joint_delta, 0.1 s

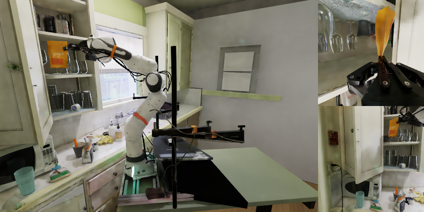R joints 2 -43 -19 -115 16 156 -26, 459 -207 845, 99 -8 -12, 9 100 4, 5. Camera -94 1001 715, -7 -97 -23, -100 8 0

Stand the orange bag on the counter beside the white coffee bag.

R455429533427484490517495
